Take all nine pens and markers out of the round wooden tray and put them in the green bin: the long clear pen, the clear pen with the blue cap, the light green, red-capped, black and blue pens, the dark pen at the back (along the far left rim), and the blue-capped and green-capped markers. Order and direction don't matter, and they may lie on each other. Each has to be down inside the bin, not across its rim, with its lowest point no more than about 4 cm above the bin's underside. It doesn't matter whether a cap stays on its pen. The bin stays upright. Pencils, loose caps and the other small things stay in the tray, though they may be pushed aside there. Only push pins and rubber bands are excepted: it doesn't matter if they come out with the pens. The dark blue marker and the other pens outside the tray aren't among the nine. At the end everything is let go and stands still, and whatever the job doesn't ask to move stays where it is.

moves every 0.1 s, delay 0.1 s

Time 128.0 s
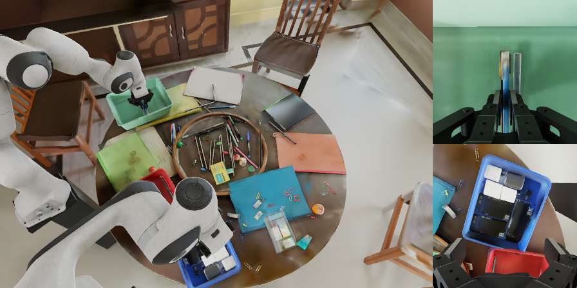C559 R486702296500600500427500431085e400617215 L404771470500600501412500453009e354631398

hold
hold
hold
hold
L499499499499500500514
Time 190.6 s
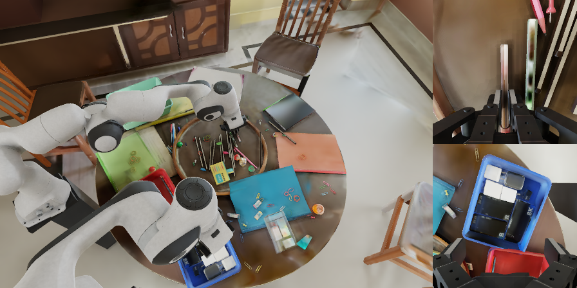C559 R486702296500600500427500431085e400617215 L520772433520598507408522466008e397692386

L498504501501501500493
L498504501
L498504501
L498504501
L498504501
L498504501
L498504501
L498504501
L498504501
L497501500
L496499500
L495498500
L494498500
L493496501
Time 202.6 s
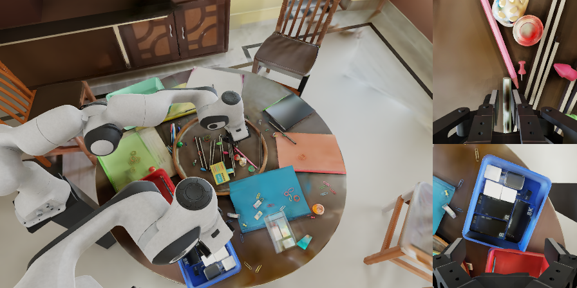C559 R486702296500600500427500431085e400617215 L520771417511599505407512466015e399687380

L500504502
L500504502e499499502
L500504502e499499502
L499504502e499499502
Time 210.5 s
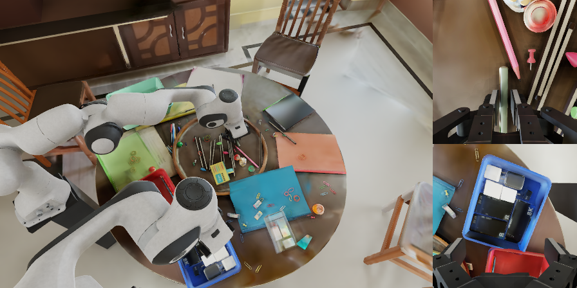C559 R486702296500600500427500431085e400617215 L521772421515599505408516464015e399688382

Le501506498
Le501505498
Le501505498
Le501505498
Le501505498
Le501505498
L500500500e501507498
L500502500e501510497
L500503500e501511497
L500504500e501512497
L500505500e501513497
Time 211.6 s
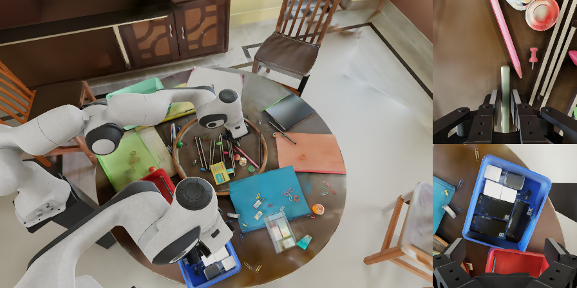C559 R486702296500600500427500431085e400617215 L521772421515599505408516464015e399689382

L500506500e501513497
L500506500e501513497
L499506500e501513497
L499507499500500502485e501512497
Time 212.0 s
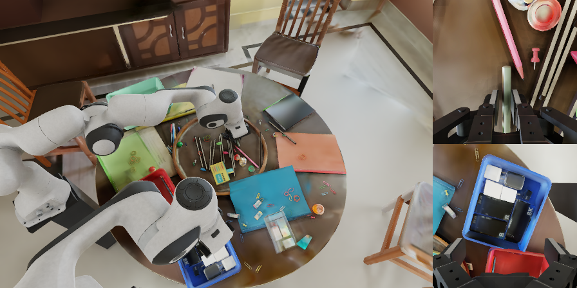C559 R486702296500600500427500431085e400617215 L521772421516599506408517464015e399690382

L498507499500500502485e501512497
L498507499500500502489e501510498
L496507498499500502491
L495506498499500502491
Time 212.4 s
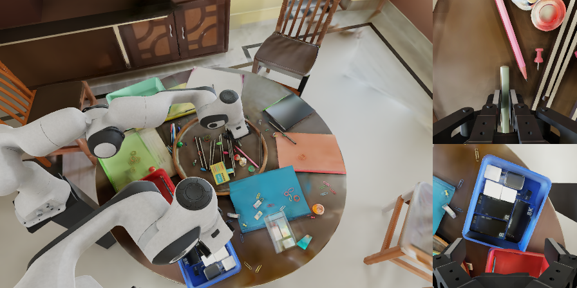C559 R486702296500600500427500431085e400617215 L522772421516599507408517464009e399692381

L495506498499500502491
L495506498
L495506498
L495506498
L495506498
L495506498
L495506498
L495506498
L495506498
L494499498
L493492498
L490476497
L488461496
L474444502
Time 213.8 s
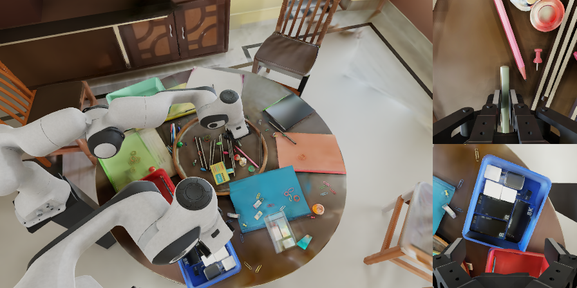C559 R486702296500600500427500431085e400617215 L522771421515599506408517465009e399690381

L461430508
L437433519498498502491
L415441526497498504491
L396461527496497506491
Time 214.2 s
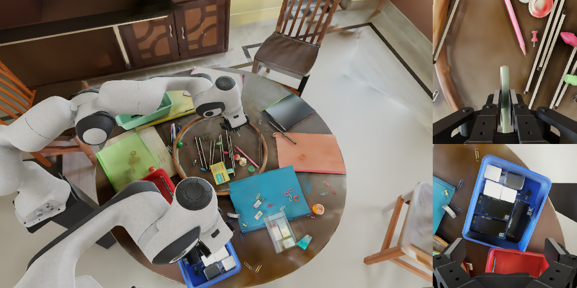C559 R486702296500600500427500431085e400617215 L518754428518598508409520464009e395672385

L381486521494498510491
L374506514493498511491
L377512510493498511491
L386502514495497508491
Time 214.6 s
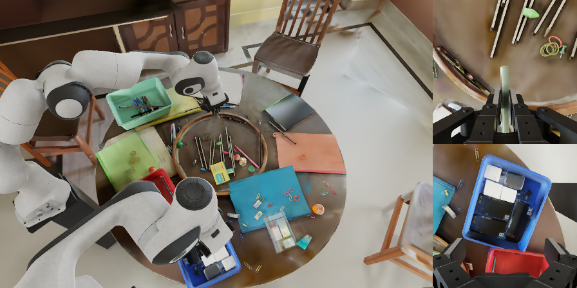C559 R486702296500600500427500431085e400617215 L488748444509599505409511459009e380649392

L393489519496497506491
L397481522497497504491
L398479524498496504491
L399482525498497503491
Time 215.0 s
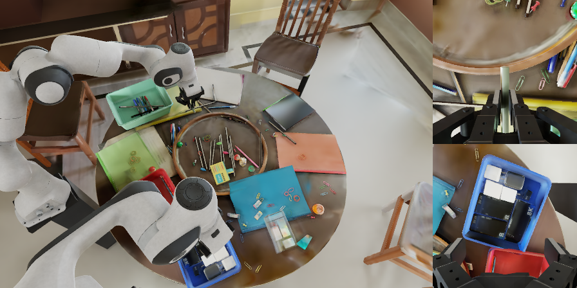C559 R486702296500600500427500431085e400617215 L464748454503600501410503456009e369639395

L399485525499497503491
L401494524
L403502524
L417520517
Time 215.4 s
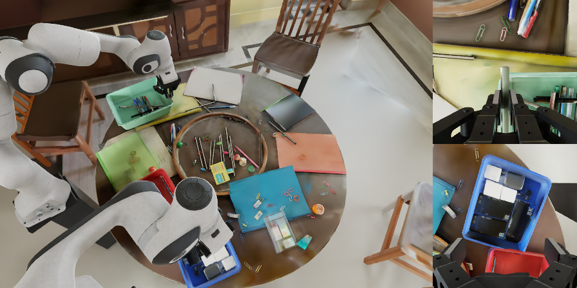C559 R486702296500600500427500431085e400617215 L437746468500600500412499453009e358632396

L430535510
L454544499
L475547491
L490540488
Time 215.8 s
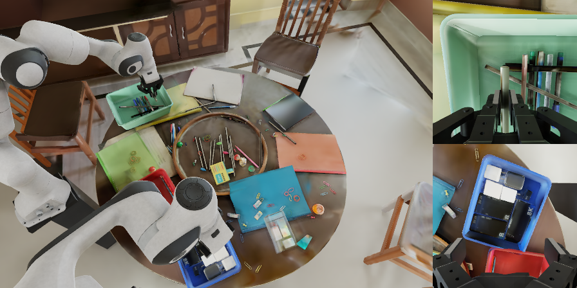C559 R486702296500600500427500431085e400617215 L418757475499600500412499453009e353631399

L496531488
L496517491
L495505493
L495497494
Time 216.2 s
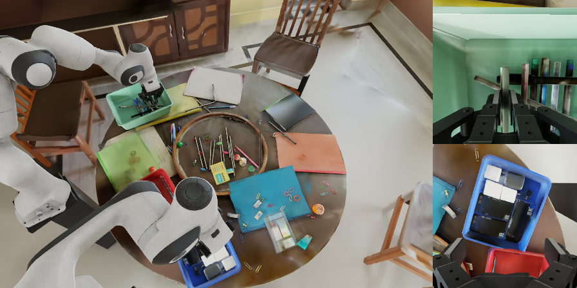C559 R486702296500600500427500431085e400617215 L417768473500600498412499453009e355635403

L495493495
L494493494
L494494494
L493494493
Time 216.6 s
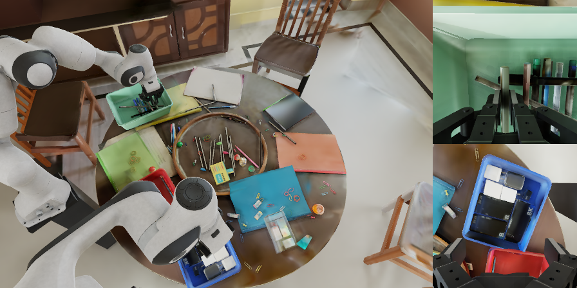C559 R486702296500600500427500431085e400617215 L418768474501600499412500453009e355635403

L494495494
L496496496
L497498498
hold
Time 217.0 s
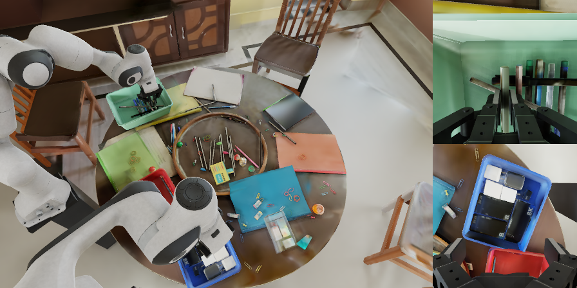C559 R486702296500600500427500431085e400617215 L416766472500600500411500454009e354633401

hold
L501502502
L501502502
L501502502
L502502502
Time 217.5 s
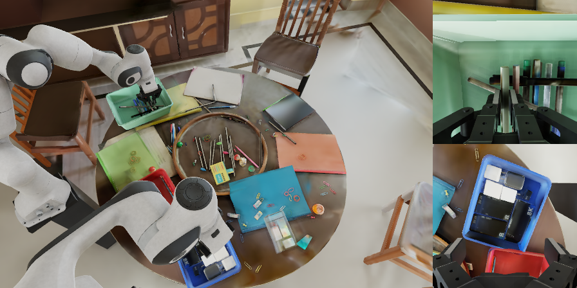C559 R486702296500600500427500431085e400617215 L416766472500600500412500453009e354633401

L502502502
L502502502
L502502501
L502502502
L502502502
L502502501
L502501501
L501501501
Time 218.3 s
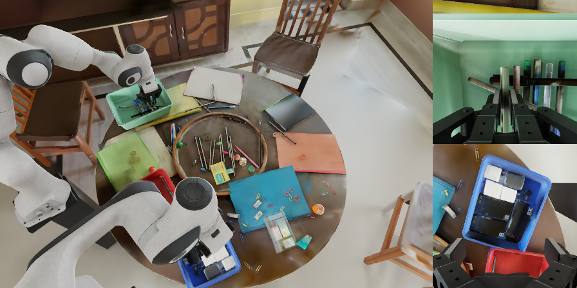C559 R486702296500600500427500431085e400617215 L416766472500600500412500453009e354633401

hold
hold
hold
hold
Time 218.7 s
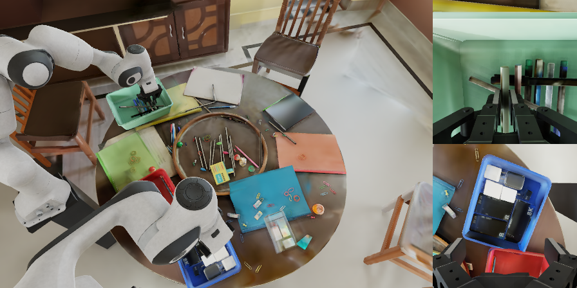C559 R486702296500600500427500431085e400617215 L416766472500600500412500453009e354633401

hold
L500499500499500500514
L500498500499500500506
L500488499499500500506
L500479499
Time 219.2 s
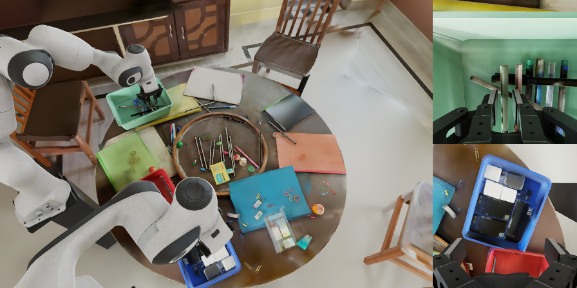C559 R486702296500600500427500431085e400617215 L416766473500600500412501453016e354633401

L510459495
L520441491
L545439483497497499500
L566445477496494498500
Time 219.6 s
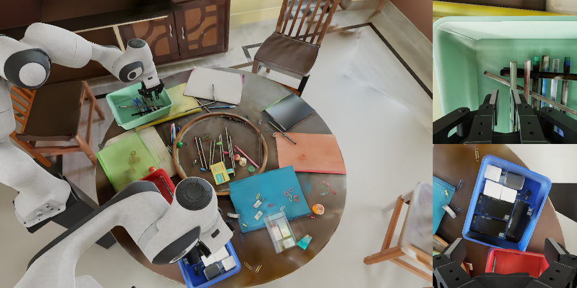C559 R486702296500600500427500431085e400617215 L421758474501600501412502453015e354632399

L582466472492487494500
L590486471489482491500
L593503475485476487485
L593513480483471485485
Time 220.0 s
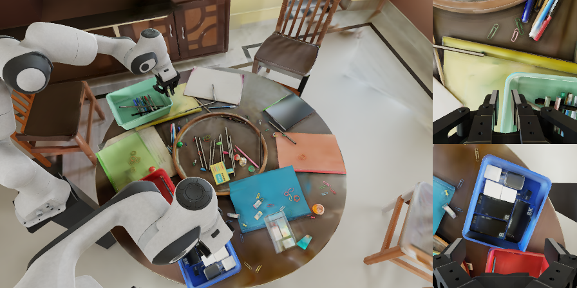C559 R486702296500600500427500431085e400617215 L445745467509600498419506442013e359632396

L594517483482469483488
L597515485483467482500
L600514485485469482500
L602514483486471483500
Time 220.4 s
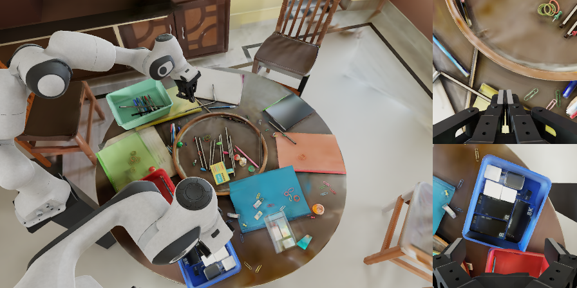C559 R486702296500600500427500431085e400617215 L472749461527596489442507419002e368643400

L600518483489477486499
L598523484491483489499
L585528487494489492499
L573532492496494494499
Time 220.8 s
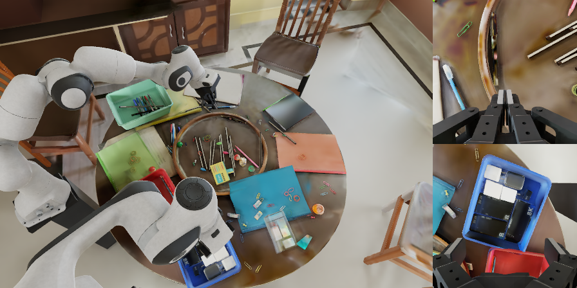C559 R486702296500600500427500431085e400617215 L499754454541590488463504407002e379659401

L553531498498497496499
L537528501
L522516504
L512506504
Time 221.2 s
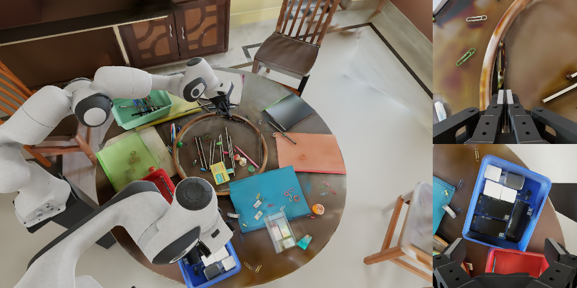C559 R486702296500600500427500431085e400617215 L514764452546588488467504406002e388677399

L507498503
L504494501
L503494499
L502496497
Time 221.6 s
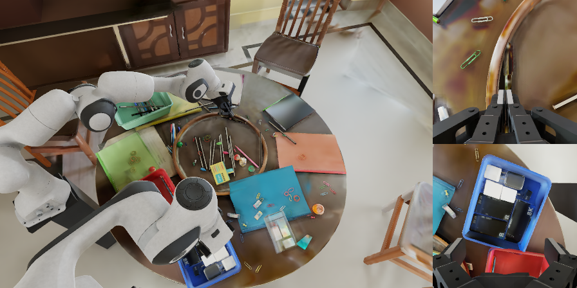C559 R486702296500600500427500431085e400617215 L516765453547588488468504406002e389683399

L502498497
L501500497
hold
hold
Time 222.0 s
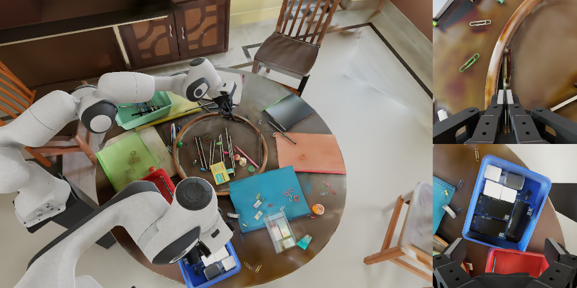C559 R486702296500600500427500431085e400617215 L517764452546588487467504406002e390684398

L498501501
hold
hold
hold
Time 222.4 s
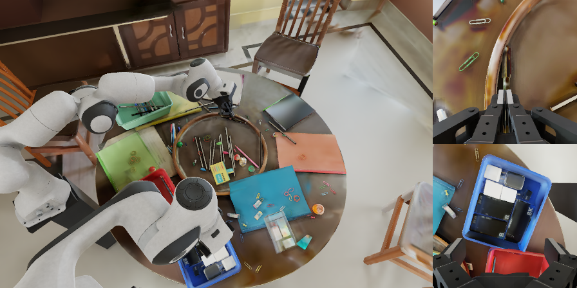C559 R486702296500600500427500431085e400617215 L516765452545588488467504406002e390684398

hold
L502502500
L504505501500500498499
L505508500
L506510500
L507509499
L508508498
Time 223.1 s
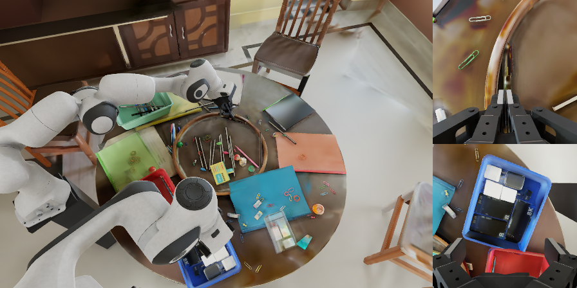C559 R486702296500600500427500431085e400617215 L517767453545588488467504406002e390687398

L508507498
L508506498
L506505498
L505505498
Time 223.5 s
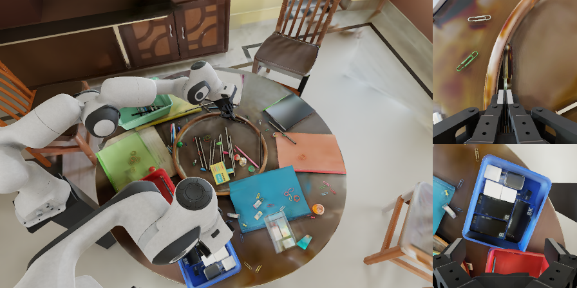C559 R486702296500600500427500431085e400617215 L518769453546588488467504406002e390690398

L503504497
L501505494
L500505491
L499505488
L497504485
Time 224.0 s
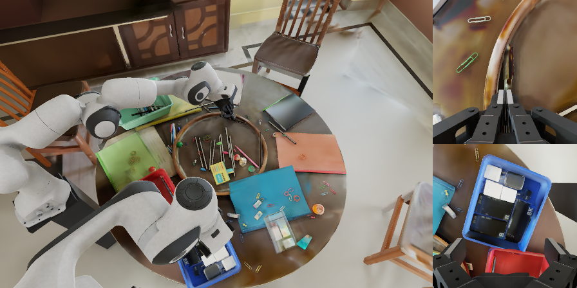C559 R486702296500600500427500431085e400617215 L518769452546588488467504406002e391690397

L496504482
L495504480
L493504480
L493503483
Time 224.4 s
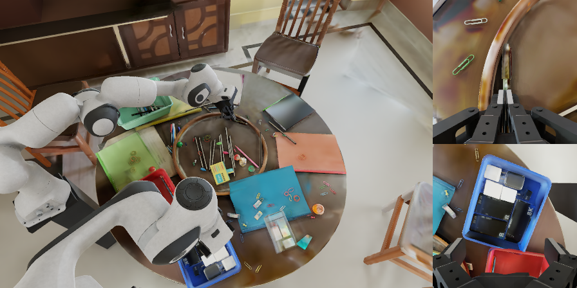C559 R486702296500600500427500431085e400617215 L518769450547588489467505406002e391687397

L494502486
L495499490
L496497494
L497493498
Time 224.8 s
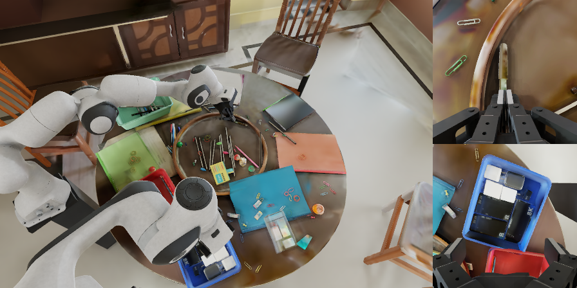C559 R486702296500600500427500431085e400617215 L518769448546588488466505406002e390684397

L498490501
L499488504505499504514
L500487506511498509513
L501488506515498514511
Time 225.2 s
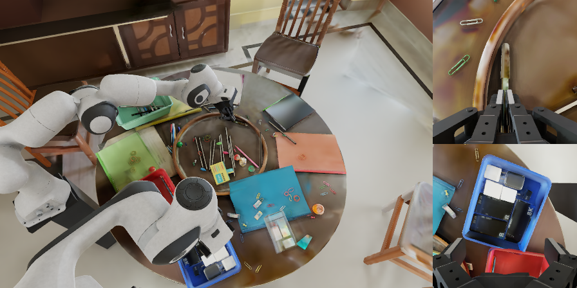C559 R486702296500600500427500431085e400617215 L517768450544590492467508406013e391684396

L504488505517498516500
L505490502512498511500
L506496503508498505500
L503503504504499501500
